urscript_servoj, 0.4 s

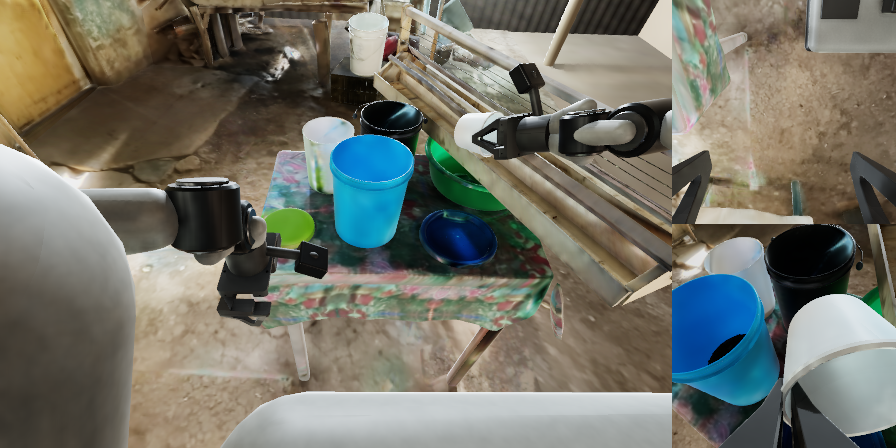R joints -79 54 -90 -81 94 1 -16, 613 -207 289, 70 50 -50, 50 -85 -16, 4. L joints -54 73 -75 -141 -6 57 -57, 348 180 171, 0 0 -100, -100 1 0, 89. Torso joints 680. Base. Camera 66 60 625, 69 0 -72, 0 -100 0
servoj([-1.3730, 0.9456, -1.5674, -1.4214, 1.6344, 0.0234, -0.2770]) # right
rq_move(242) # right
servoj([-0.9399, 1.2691, -1.3074, -2.4581, -0.1133, 1.0002, -0.9902]) # left
rq_move(3) # left
set_torso([0.680])
set_base([0.000, 0.000, 0.0000])

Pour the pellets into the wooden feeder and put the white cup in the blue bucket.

servoj([-1.3997, 0.8230, -1.4797, -1.3547, 1.5743, 0.2565, -0.3219]) # right
rq_move(255) # right
set_base([0.000, 0.000, 0.0002])
